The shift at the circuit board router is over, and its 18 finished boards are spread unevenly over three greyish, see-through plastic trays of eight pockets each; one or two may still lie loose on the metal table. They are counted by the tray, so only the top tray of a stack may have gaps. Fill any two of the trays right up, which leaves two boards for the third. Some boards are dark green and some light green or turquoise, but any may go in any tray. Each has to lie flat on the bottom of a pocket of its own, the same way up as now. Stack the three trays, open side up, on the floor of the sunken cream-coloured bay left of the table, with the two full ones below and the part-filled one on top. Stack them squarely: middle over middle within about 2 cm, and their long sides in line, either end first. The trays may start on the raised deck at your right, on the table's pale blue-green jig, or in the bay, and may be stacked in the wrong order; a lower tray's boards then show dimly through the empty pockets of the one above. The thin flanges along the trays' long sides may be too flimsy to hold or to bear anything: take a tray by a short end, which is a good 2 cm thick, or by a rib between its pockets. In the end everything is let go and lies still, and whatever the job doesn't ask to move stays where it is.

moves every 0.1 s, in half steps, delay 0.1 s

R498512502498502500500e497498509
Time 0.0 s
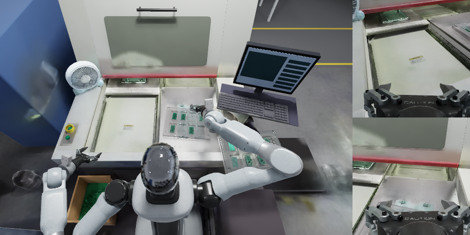C556 R539740440488556582599500515101e610677316 L375779376527559576594503465101e382738233

R497548505492506499500e489496532
R493596505484510499500e480494562
R488638500476512500500e471500588
R482668489471514499500e464512608
R479684473469516497500e460526619
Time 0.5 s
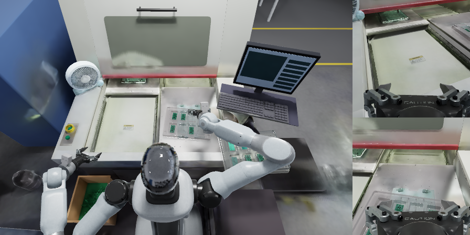C556 R537760441494566575600501506101e606677329 L375779376527559576594503465101e382738233

R474686454467516498500e459540617
R474668446469514499500e463548602
R477634447476510500500e471548578
R485582462484506499500e482534548
R493532483492502499500e491514520
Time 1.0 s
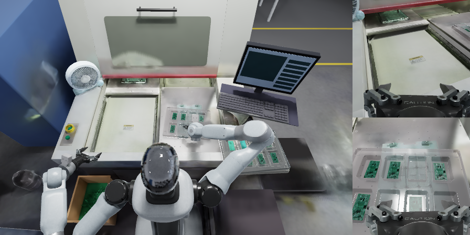C556 R532799430504582557600500494101e597686352 L375779376527559576594503465101e382738233

R498506498
hold
hold
hold
R500500500500500500460
R500500500500500500460
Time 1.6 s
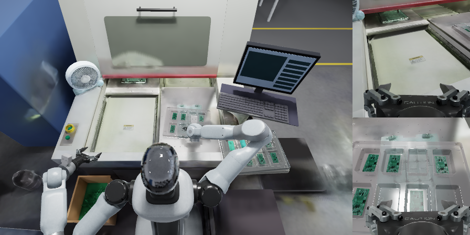C556 R532802429504583556600500493096e597687354 L375779376527559576594503465101e382738233

R500500500500500500460
R500500500500500500471
R500500500500500500483
R500500500500500500493
hold
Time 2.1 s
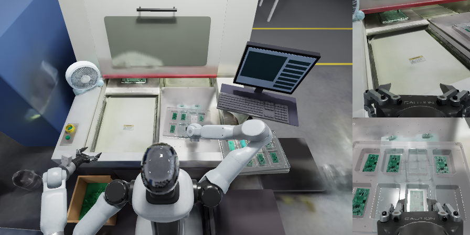C556 R531802429504583556600500493044e596687355 L375779376527559576594503465101e382738233

hold
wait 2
R502506502502502500500
R504512501
R504512499
R502512500e515526504
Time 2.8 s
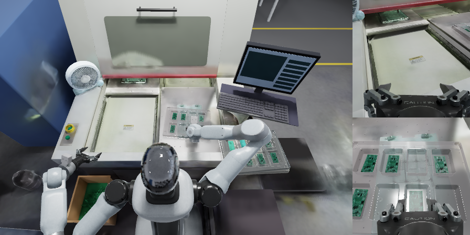C556 R532803430505583556600500492043e596688355 L375779376527559576594503465101e382738233

R500514502e515532504
R500512498
R498508500
R500510502
R500508500
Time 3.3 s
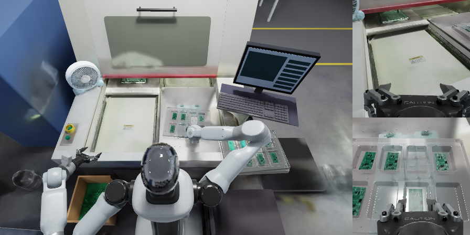C556 R532806430505583556600500492043e598692356 L375779376527559576594503465101e382738233

R500510500e509520503
R500512500e509524505
R500512498
R500510500
R500510502
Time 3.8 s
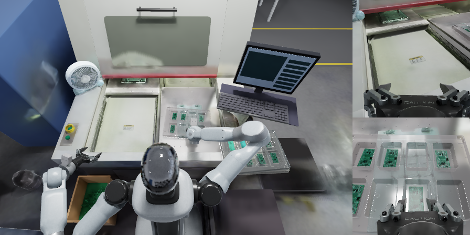C556 R532808429505583556600500492043e599695357 L375779376527559576594503465101e382738233

R498508502
R500506500
R500506500
R500508500e506514501
R500500500
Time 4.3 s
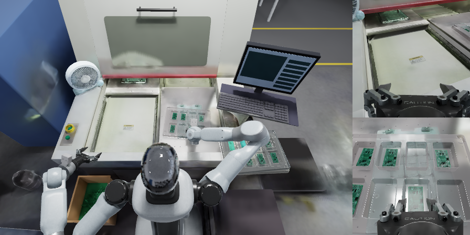C556 R532810430505582557600500492043e599696358 L375779376527559576594503465101e382738233

R500500500
hold
hold
R500500500502500500460
R500500500502500500460
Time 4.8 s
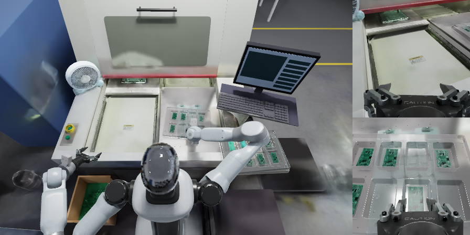C556 R532810430505582557600500492037e599697358 L375779376527559576594503465101e382738233

R500502498500500500468
R502500500500500500489
R500500500
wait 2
R500490500
R500480500
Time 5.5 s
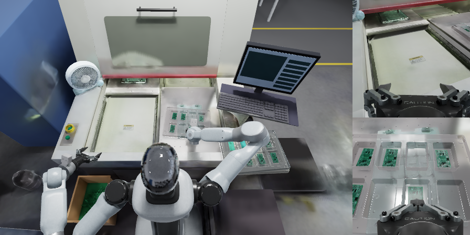C556 R532810430505582557600500492000e599697358 L375779376527559576594503465101e382738233

R500460502
R498448502
R497448505
R496456503
R498474502
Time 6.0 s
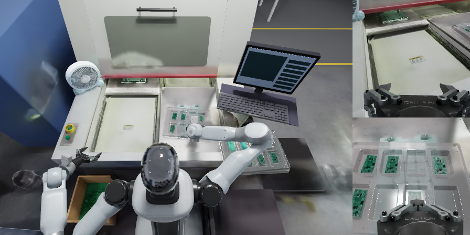C556 R532801430505582557600499492000e601694354 L375779376527559576594503465101e382738233

R498488502e508506497
Re506508499
hold
hold
hold
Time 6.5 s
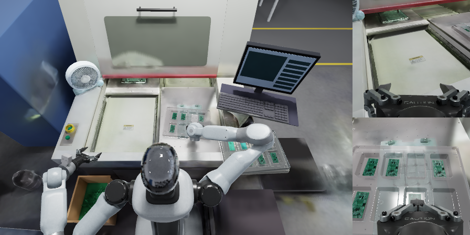C556 R532798430505582557600500492000e602694353 L375779376527559576594503465101e382738233

R498500500500500500540
R498500500500500500540
R500500500500500500535
R500500500500500500516
R500500500500500500505
hold
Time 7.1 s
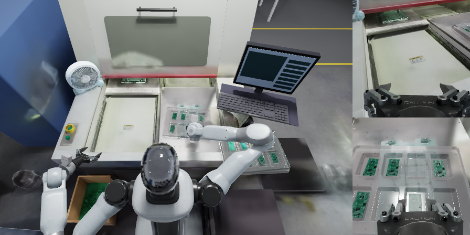C556 R532798430505582557600500492043e602694353 L375779376527559576594503465101e382738233

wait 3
R498506498
R496512499498498500500
R495512497
R500512500
R500516500e505518503
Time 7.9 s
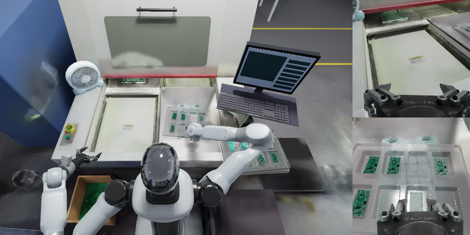C556 R531800430504582556600500493043e602695354 L375779376527559576594503465101e382738233

R502516500e507520503
R502514500
R502512502
R500512502
R500514500
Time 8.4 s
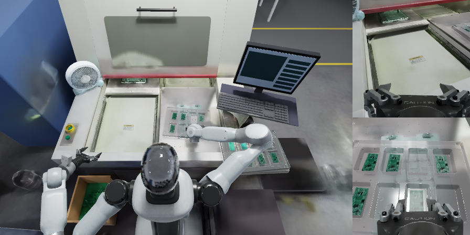C556 R531803430504583556600500493043e602698355 L375779376527559576594503465101e382738233

R500516500
R502514500
R502514500
R500514500
R502514500
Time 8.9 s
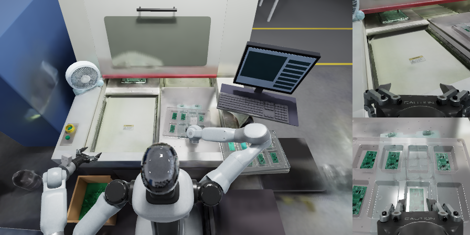C556 R531806430504582556600500493043e602699356 L375779376527559576594503465101e382738233

R502514500e503514504
R502516502
R500514500
R500508502
R500508500
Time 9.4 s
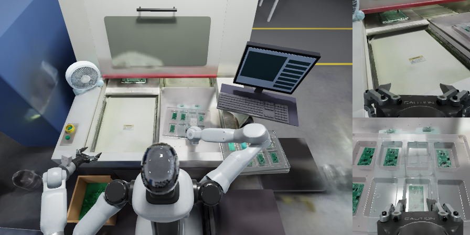C556 R532809430504583556600500493043e602701357 L375779376527559576594503465101e382738233

R500508500
R500510498
R500500500
R500500500
hold
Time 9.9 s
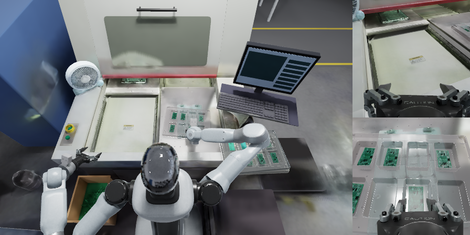C556 R531810430504582557600500493043e602702357 L375779376527559576594503465101e382738233

hold
R500500500502500500460
R500500500502500500460
R500502498500500500468
R500502500500500500489
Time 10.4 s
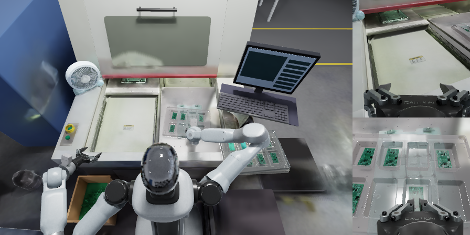C556 R531810430504582557600500493005e602701357 L375779376527559576594503465101e382738233

hold
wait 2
R500490500
R500480500
R500460502
R500448502
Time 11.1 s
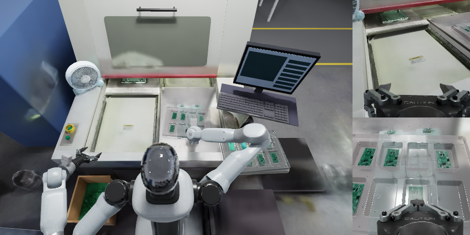C556 R532808430504582556600500493000e602701357 L375779376527559576594503465101e382738233

R499448504
R498454502
R498472502
R498488502
hold
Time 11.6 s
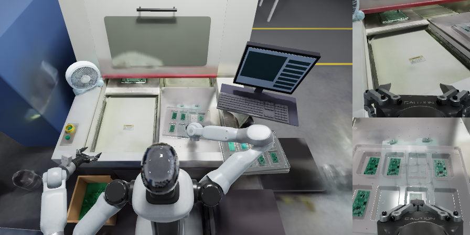C556 R531799430504582557600500493000e603697353 L375779376527559576594503465101e382738233

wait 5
R500508500484502503539
R498518500470504503539
R498516514468506504531
R500522512470504503511e483522529
R502514512482502501500e496532521
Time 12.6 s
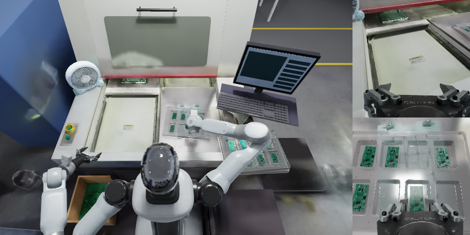C556 R531802429503592539600500491037e601697356 L375779376527559576594503465101e382738233

R501516508494502501500
R498516502
R500518500
R502518500e509534505
R502520500e511540504
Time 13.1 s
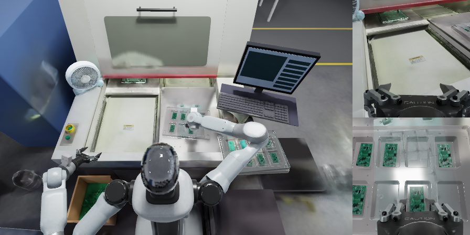C556 R531806430503594534600500490038e601701358 L375779376527559576594503465101e382738233

R500520498
R500510498
hold
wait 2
R500506500
R500512500
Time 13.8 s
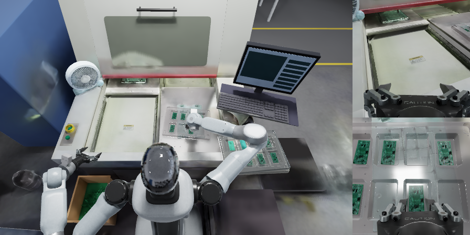C556 R531808430503594534600500490038e602706359 L375779376527559576594503465101e382738233

R500512500
R502510500e505524503
R500508500e507530503
R500510498
R500508500
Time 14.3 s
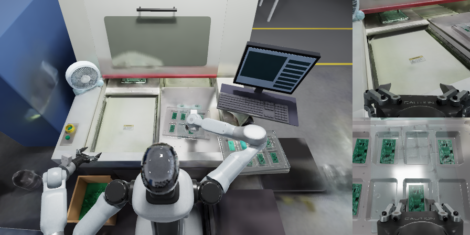C556 R531810430503594534600500490038e603710359 L375779376527559576594503465101e382738233

R500508500
R500508502
R500508500e504526501
R500500500
R500500500
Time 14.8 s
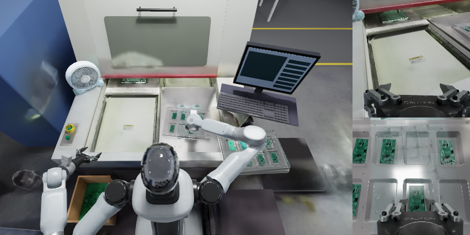C556 R531811431503594534600500490038e603712359 L375779376527559576594503465101e382738233

hold
hold
R500502500502500500461
R500502500502500500461
R500502498500500500468e496490501
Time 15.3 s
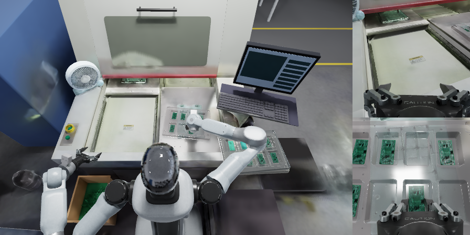C556 R531811431503594535600500490033e604713359 L375779376527559576594503465101e382738233

R500502498500500500468e496490503
R500500498500500498468
R500490498
R500480500
R499462504
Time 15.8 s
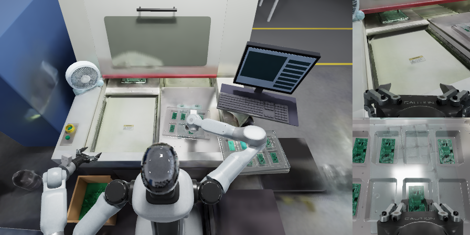C556 R531810430504594534600500490033e603712359 L375779376527559576594503465101e382738233

R499448504e510496488
R499452506e510502488
R496466503
R500484500
R501492504
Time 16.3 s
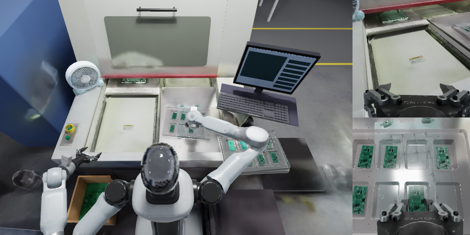C556 R531802430504594534600500490033e604711358 L375779376527559576594503465101e382738233

R501496504
R500496502
R500496502
R500496502
hold
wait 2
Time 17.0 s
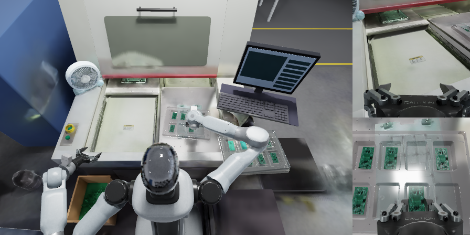C556 R531801431504594535600500490033e605711357 L375779376527559576594503465101e382738233

hold
R500474500
R500448500
R499456506
R499484506
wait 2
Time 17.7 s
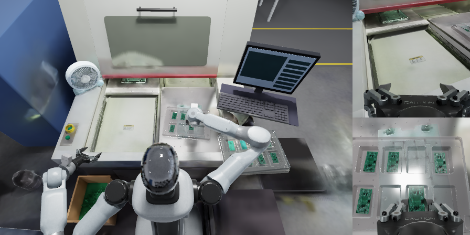C556 R531794431503594535600500490033e605708356 L375779376527559576594503465101e382738233

R500500500e502498498
R499498504502496500490e500492498
R497494509506492497490e497480496
R496488511507488495490e493470497
R494486511509484494490e489458496
R496482515513482492490e488450492
R502480514512480490490e486442488
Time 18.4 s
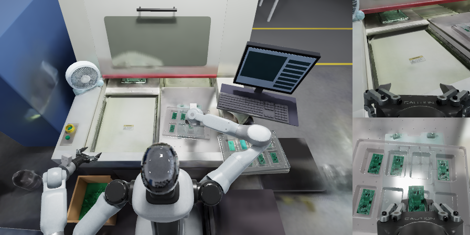C556 R530792433503591541600497500033e603701355 L375779376527559576594503465101e382738233

R506478511510478490490e483434483
R518476509512478488490e481426475
R527476503511478484490e478422467
R538476497507478483490e477420459
R552472493505480483490e475418450
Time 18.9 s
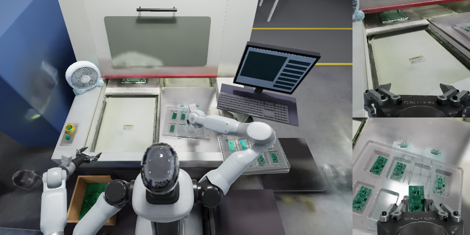C556 R533787436502587550597486519033e599684348 L375779376527559576594503465101e382738233

R569468486505482481490e475416437
R581466476503486481490e473418428
R593466465499488482490e473422417
R606464455497492482490e472430407
R614462444495498485490e472436399
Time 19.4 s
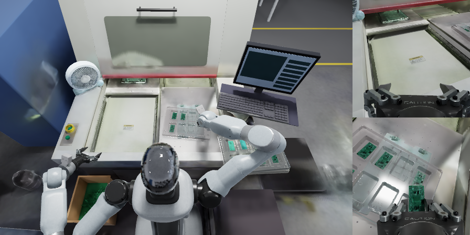C556 R552780430508585551590472533033e592664331 L375779376527559576594503465101e382738233

R616460429492502489490e471444391
R615460417490506492490e470454385
R614462409491510495490e472464383
R604466399492512499490e471476379
R593470390492514503490e471486379
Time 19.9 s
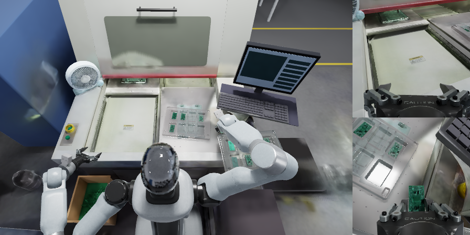C556 R580771409515589544589469533033e585652304 L375779376527559576594503465101e382738233

R575478385493516509490e471496381
R561484386494518513490e474506387
R548492388495518515490e475514393
R530496395495516517490e477520403
R516502404497514519490e478524410
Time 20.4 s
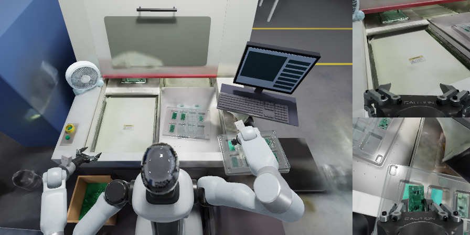C556 R596767381511593536595480522033e579652276 L375779376527559576594503465101e382738233

R506504418499514518490e480526420
R498506429499512518490e482526432
R494506442501510516490e484524444
R492506455500508514490e486522454
R492506467500504510490e490516467
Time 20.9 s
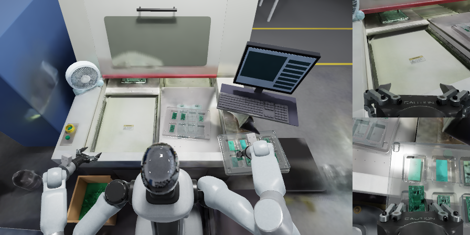C556 R596768362499594534599496512033e574658259 L375779376527559576594503465101e382738233

R497504482e493510481
R499502492e494504491
hold
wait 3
R501502506500502500490
R502506512
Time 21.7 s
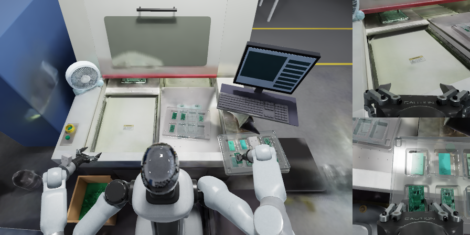C556 R596769359497594534599499511033e573659256 L375779376527559576594503465101e382738233

R501512508e479464540
R500512502e465456547
R503540493
R499566496
R493572495e522482559
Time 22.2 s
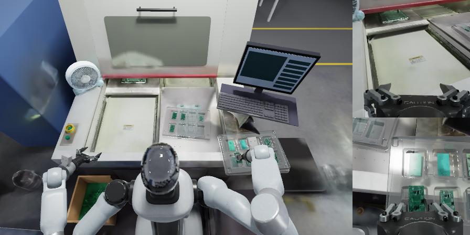C556 R597774361498594535599498510033e572654263 L375779376527559576594503465101e382738233

R495550495e502474559
R499534492
R500518498
R498514498
R500508498500502502514e495492517
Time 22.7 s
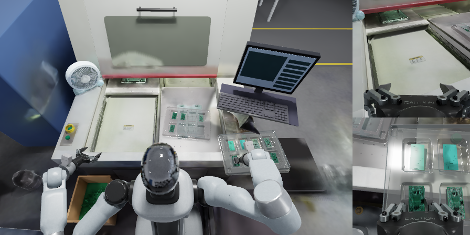C556 R596784360497594534599499510033e575652272 L375779376527559576594503465101e382738233

R498504498500502502512e491490516
R501502496498500500510
hold
hold
hold
